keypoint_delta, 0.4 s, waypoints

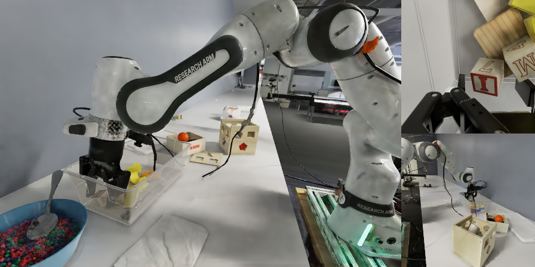R -230 323 421, -15 99 -8, 92 10 -39, 63. Camera 354, 2 30 95, 100 -8 0

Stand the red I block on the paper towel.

R501499499540505485459496519
